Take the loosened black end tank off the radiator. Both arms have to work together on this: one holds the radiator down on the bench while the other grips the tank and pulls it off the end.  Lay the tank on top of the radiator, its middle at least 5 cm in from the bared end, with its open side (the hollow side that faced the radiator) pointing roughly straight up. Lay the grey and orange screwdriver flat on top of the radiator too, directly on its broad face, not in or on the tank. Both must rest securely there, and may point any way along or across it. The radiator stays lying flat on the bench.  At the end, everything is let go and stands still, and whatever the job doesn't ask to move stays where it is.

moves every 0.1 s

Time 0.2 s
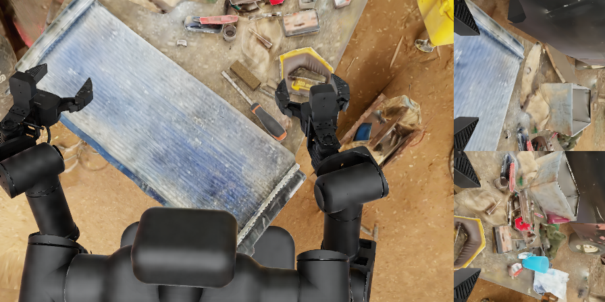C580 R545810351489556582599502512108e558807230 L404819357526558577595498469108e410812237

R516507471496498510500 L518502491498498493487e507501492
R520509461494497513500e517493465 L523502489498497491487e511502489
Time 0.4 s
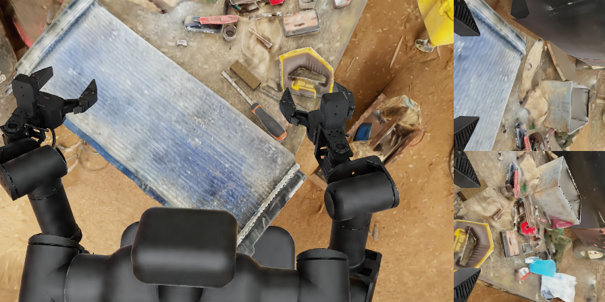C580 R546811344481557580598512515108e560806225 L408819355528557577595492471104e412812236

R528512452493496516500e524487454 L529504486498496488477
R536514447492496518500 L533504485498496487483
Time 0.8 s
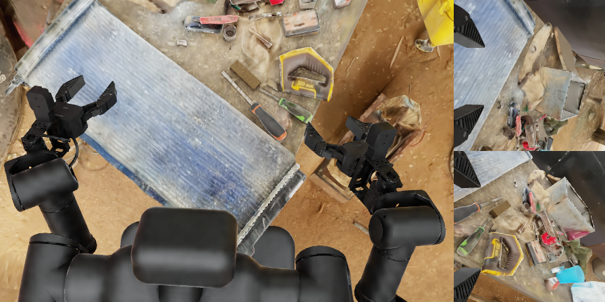C580 R555815324458556571589540521108e569799206 L422820350535553577593473477079e419813229

R535516442491496518500e532457441 L529506481496495488478
R535519440490495518500 L529506482497495490484
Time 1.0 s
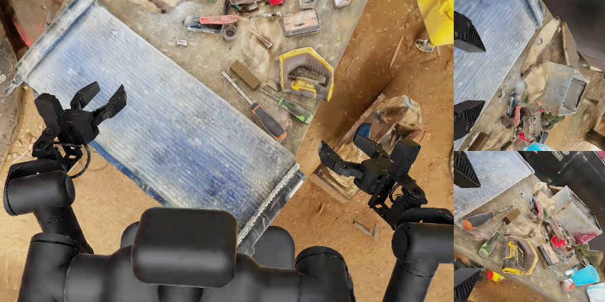C580 R561817313447553566582553523108e575791195 L429821347537552577591464480068e418812224

R532518441490495519500 L529508482497496492478
R532518441490495519500 L530509481496497493484
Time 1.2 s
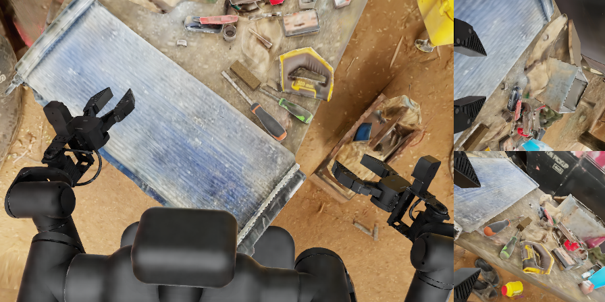C580 R566820301436548561572566523108e579784188 L435822343537551577590459484056e418811218

R528519443491495518500 L534509481496498495480
R524520444491495518500 L535509481497499497486
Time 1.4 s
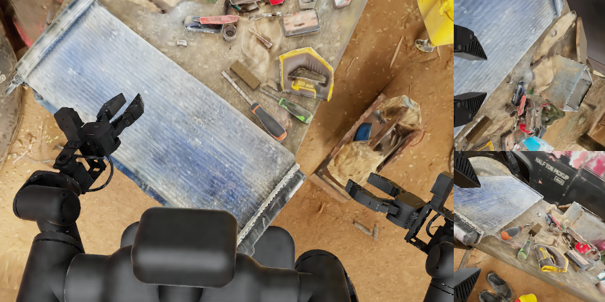C580 R570822293430543557564573523108e581778185 L439824341537552577589456487048e418810214

R512523448491495518500 L538509481497500498482
R503526451490495517500 L539510481496501500488
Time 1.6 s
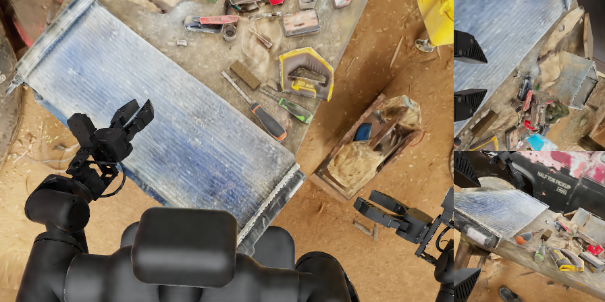C580 R573826280421535550550584521108e585772183 L448826336537554576589455488036e419808208

R489529455491495517500 L540510480496502502483
R481531458492495517500 L540509481496502504488e496496490
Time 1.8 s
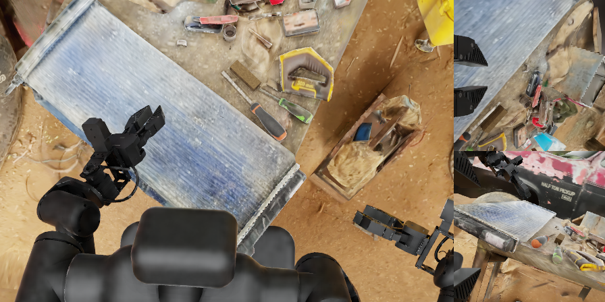C580 R570832272415527546539590518108e586771183 L455829333536557574590457489027e419808206

R469534462492495517500 L541509480496503506483e494497494
R462537466493495516500 L542510480497504507488
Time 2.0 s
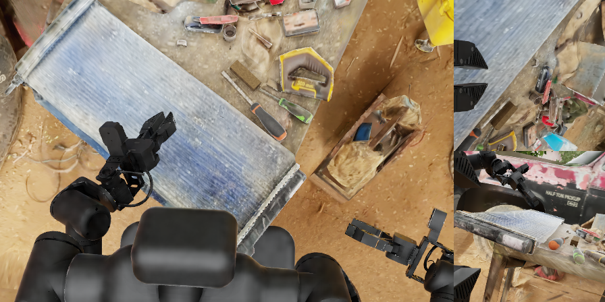C580 R564838264411520541528595514108e586772184 L462831329534561572592462489018e418807205

R460533472494495514500 L539508482497503505488
R463530476495496513500 L535507484497503504493
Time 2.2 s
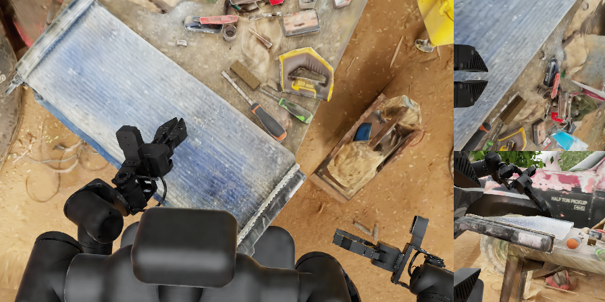C580 R556845259408512538518598511108e585775185 L469833326532564570593465489011e420807205

R471523481496497510500 L527506487497503504494e493502507
R476520485496498508500 L522505490498502503500e488503509
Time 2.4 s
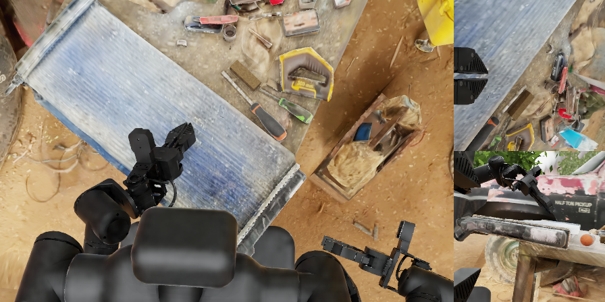C580 R551849255407507536511599509108e583778186 L474834324532566568594467488005e419808206

R483513490498498506500e503504508 L514504495499501503494
R488509493499499504500e505501507 L512503495
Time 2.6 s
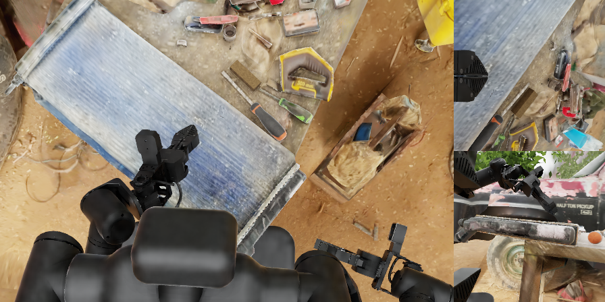C580 R548851253406504535507599508108e583779188 L477835323531567568594469488000e418808207

R495506495 L506501498e493501505
R498503498 L503500499e491501505
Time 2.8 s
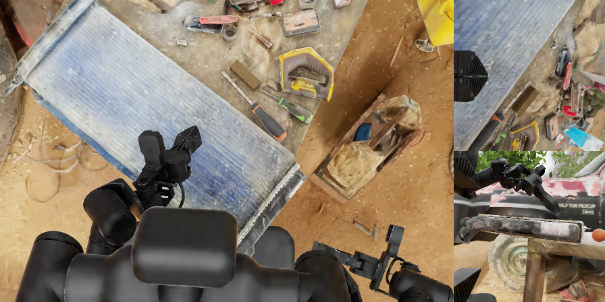C580 R547852252406504534506600507108e584779188 L478835322531567567594469488000e417808207

L500500500
hold
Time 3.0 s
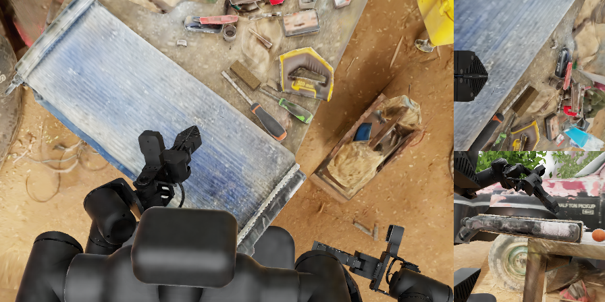C580 R547852252406504534506600507108e584779188 L478835322531567567594469488000e416808208

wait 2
R492499502499500501500 L500504500
R483499503497500502500 L500509500
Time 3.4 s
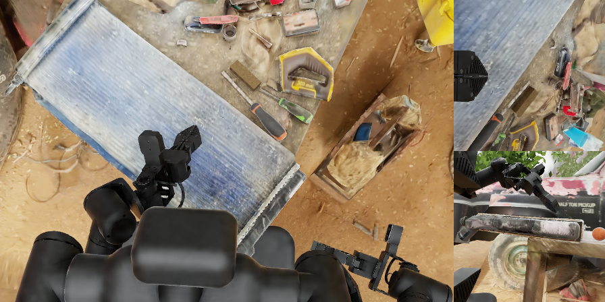C580 R545853253406504534506600506108e584779188 L478835322531567568594469488000e415808208

R469497505496500504487 L499517499e478499505
R461497507495500505487 L499521498e473498506
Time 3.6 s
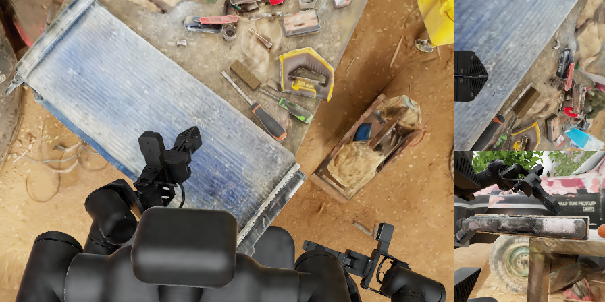C580 R539853254406503534504600502104e582780187 L477839322531567568594469488000e411808208

R460496509496500505481 L497523499
R464496510498500503486 L500520499
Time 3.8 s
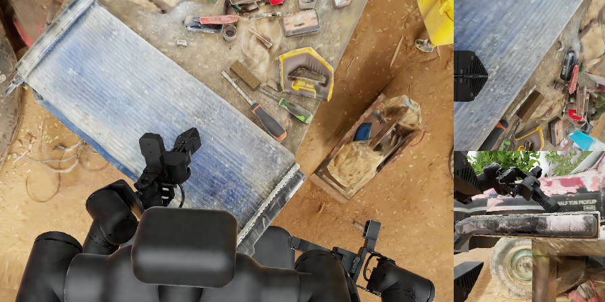C580 R531852255406502534501600499093e579782187 L477843323531567568594469488000e408807209

R468497510500500502485 L500515498
R469497510500500501490 L500510498e485499507
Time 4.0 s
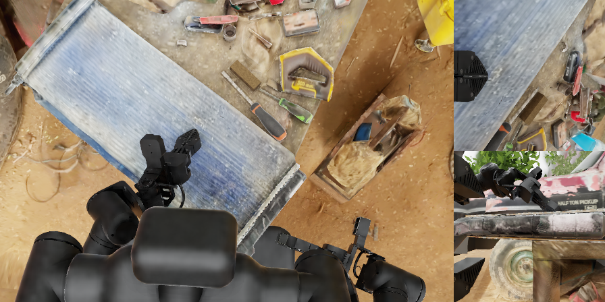C580 R525852257406501534501600499085e576784186 L477845322531567567594469488000e406807209

R473498509500500501489 L500507499e483499509
R477497509501500501492 L499506501
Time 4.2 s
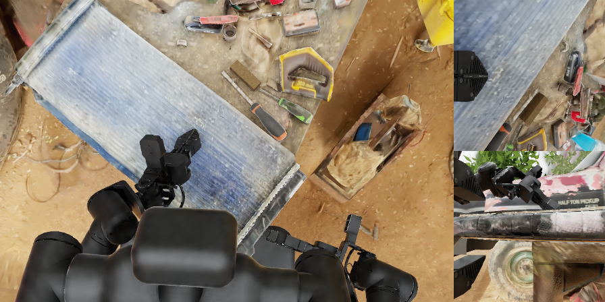C580 R520852259406501534501600499079e574785186 L477846322531566568594469488000e403807211

R483498507501500501492 L500506499
R486497505500500501495 L500507498
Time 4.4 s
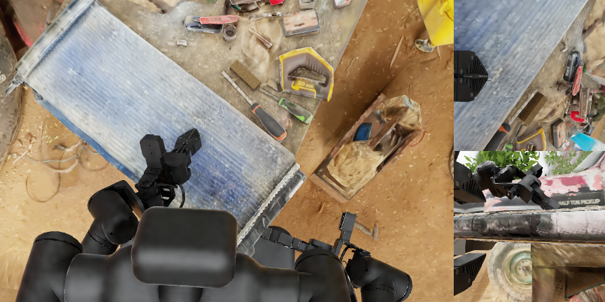C580 R517852260406501535501600499075e573786186 L477846323531566568594468488000e403807211

R490498503 L499507498e492499506
R493498503 L499506497e490499507
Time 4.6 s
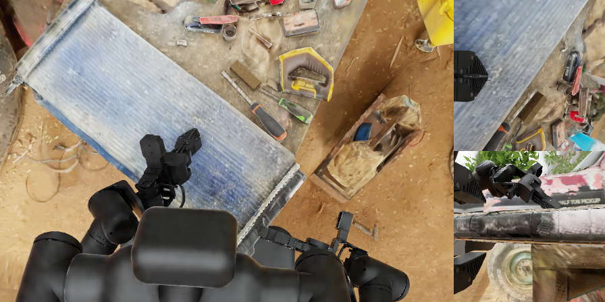C580 R516852261406501535501600499073e572787186 L477846323532566568594468488000e402807212

R496499502 L499506497
R498498501 L499506497
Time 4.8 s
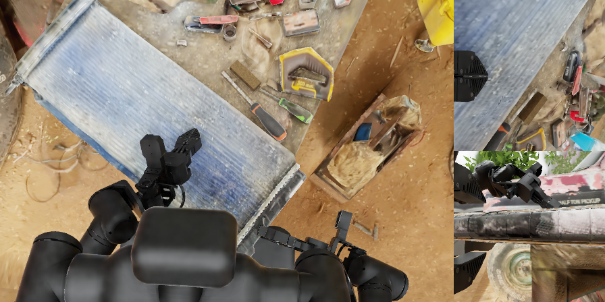C580 R515852261406501535500600499073e572787186 L477846323531566568594468487000e401807213

R499498500 L499506497
L499506497
L499506497
L499506497
L499506497
L499506497
L499506497
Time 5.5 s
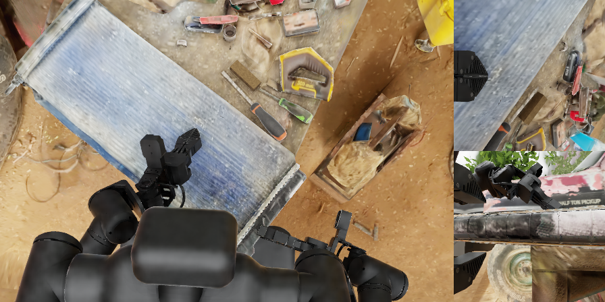C580 R515851261406500534500600499073e572787186 L477846323531566568594468487000e401807213

L499506497
L499506497
L499506497
L499506497
R500500500500500500487 L497506497
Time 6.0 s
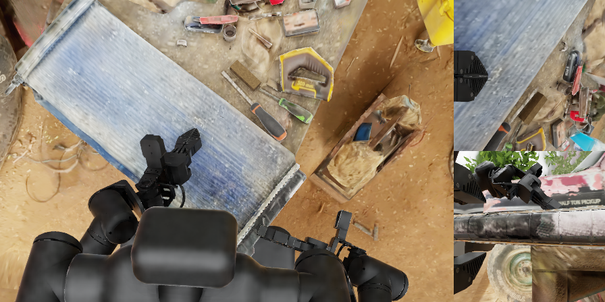C580 R515851261406500534500600499072e572787186 L477846323531566568594468487000e401807213

R500500500500500500487 L496506496
R500500500500500500460 L496506496
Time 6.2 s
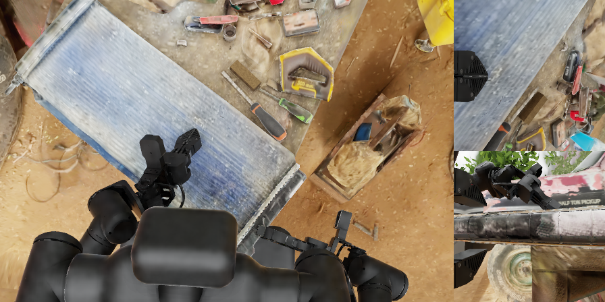C580 R515851261406500534500600499064e572787186 L477846323532566568594468487000e400807212

R500500500500500500460 L496506496
R500500500500500500460 L497506497
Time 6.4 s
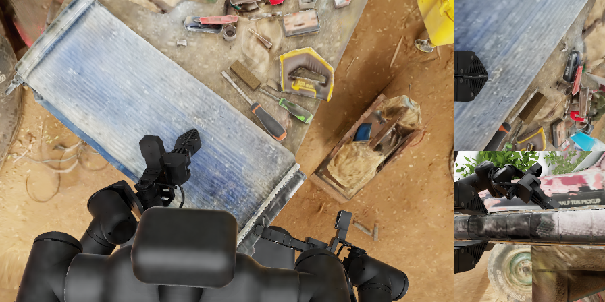C580 R515852261406501534500600499038e572787186 L477846323532566568594468487000e400807212

R500500500500500500462 L497506497
R500499500500500500464 L497506497
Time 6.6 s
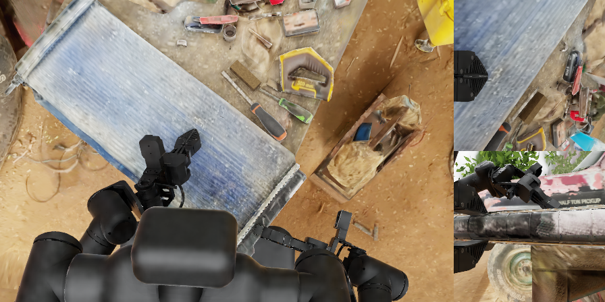C580 R515852261406501534500600499038e572787186 L477846323532566568594468487000e400806212

R500499500500500500464 L497506497
R500500500500500501464 L497505497
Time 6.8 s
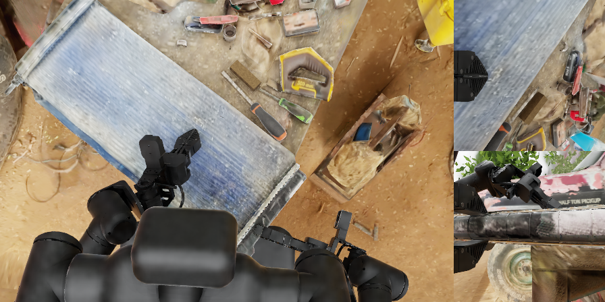C580 R515852261406501534500600499038e572787186 L477846322532566568594468487000e400806212

R500500500 L497505497
R501500499 L497506497
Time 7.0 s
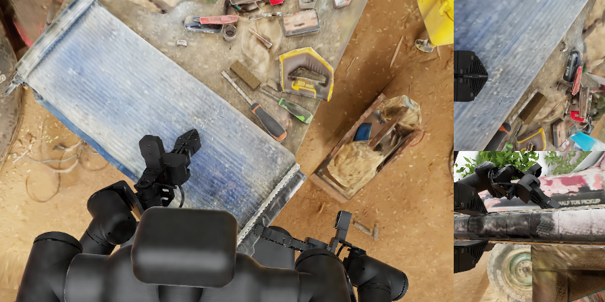C580 R515852261406500535500600499038e572787186 L477846322532566568594468487000e400806212

R502500498 L498506497e493499504
R503500498 L498505497e493499505
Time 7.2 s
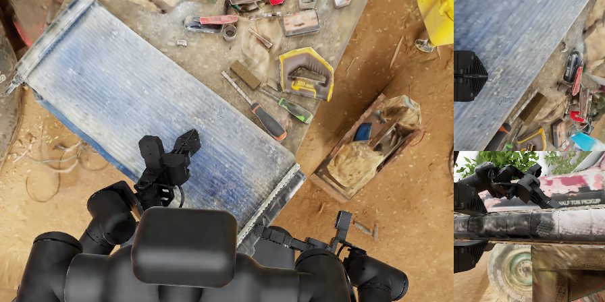C580 R515852261406500534500600499038e572787186 L477846322532566568594468487000e399806213

R504500497 L498505498
R505500496 L498506499
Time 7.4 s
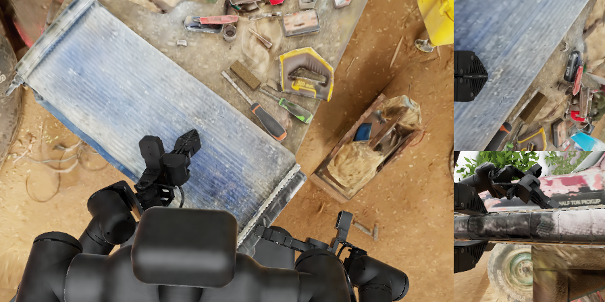C580 R516852261406500534500600499038e572787186 L477846322532566568594468487000e398806213

R506500494 L497506499
R508499493 L497505499
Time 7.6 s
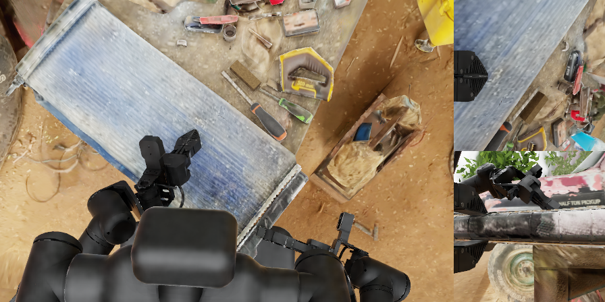C580 R517851259406500534500600499038e573786185 L477846322532566568594468487000e398806213

R509499493 L497505499
R509499493 L497505499
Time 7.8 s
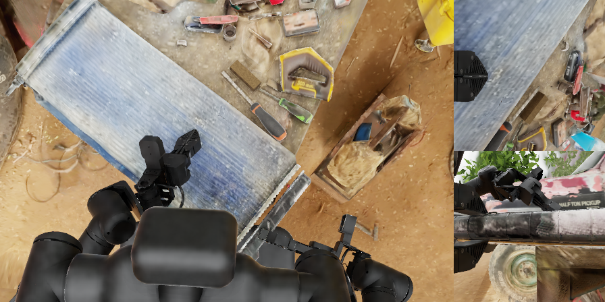C580 R518851258406499534499600499038e573785185 L477846322532566568594468487000e398806213

R509496493 L497505499
R509492494 L497505499
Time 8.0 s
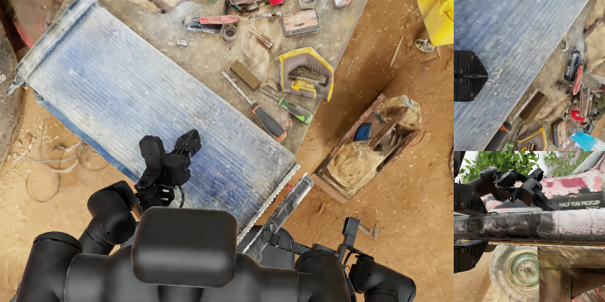C580 R520850257406500535499600499038e574784184 L477846322532566568594468487000e398806213

R507487496 L497505499
R505486497 L497505499
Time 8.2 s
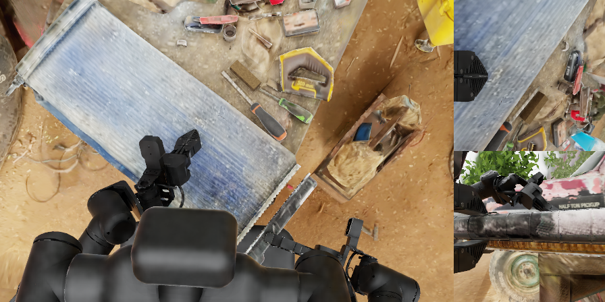C580 R521847256406500535499600499038e575782183 L477846322532566568594468487000e398806213

R503489498 L497505499
R502492498 L497505499e494499504
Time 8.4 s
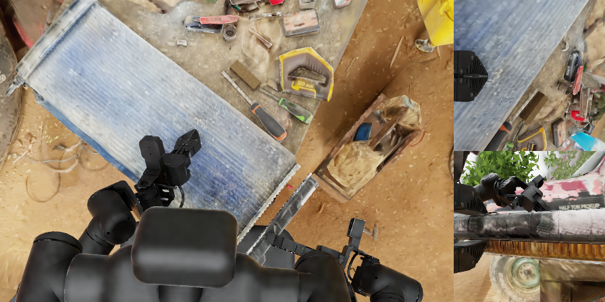C580 R522845256406500535499600499038e575780181 L477846322532566568594468487000e398806213

R501496499 L497505499e495499504
L497505499
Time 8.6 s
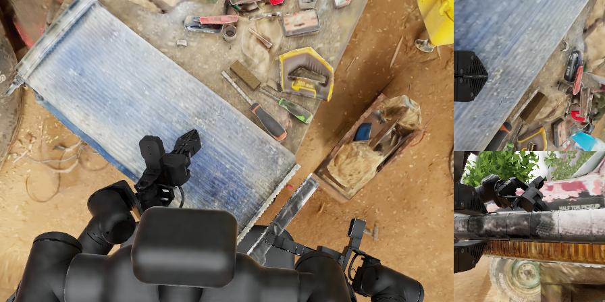C580 R522844256406500535499600499038e575780181 L477846322532566568594468487000e397806214

L497505499
L497505499
L497505499
L497505499
L497505499
L497505499
L497505499
L497505499
L497505499
L497505499
L497505499
R504492505 L497494499498502499514
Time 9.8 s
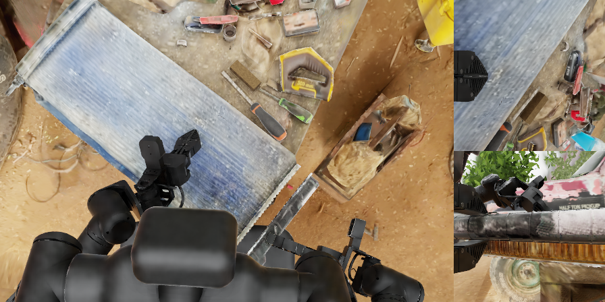C580 R522843256406500534500600498038e576780181 L477846322533567567594467487001e397806214

R508484510501499500490 L498483499497503497507
R514470517503499501490 L499467502496505492513
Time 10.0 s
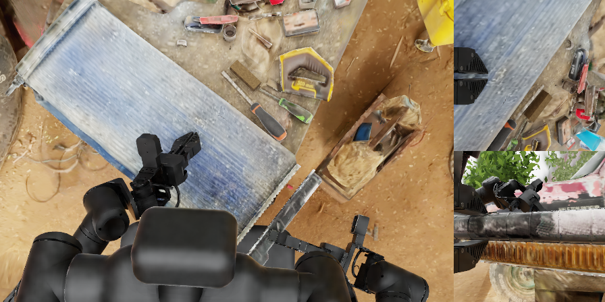C580 R524839258406499534499600499038e577779182 L477843320537569562592464485007e396806215

R518462522503499502490 L501455505496506487508
R515461525503499502490 L498461510496506486516
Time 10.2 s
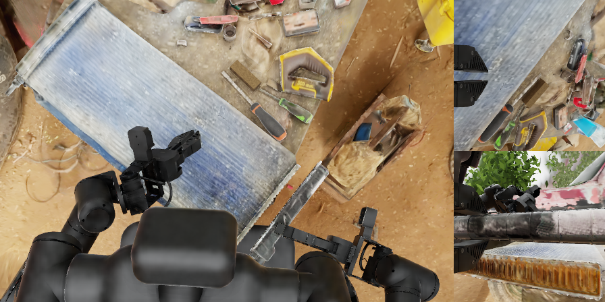C580 R527831263406497533497600501038e580778183 L478835320547567557587454482013e394806218

R511465527503499502490 L501471509496506486512e496502516
R500469530503499503490 L501477508495507486517e496502517
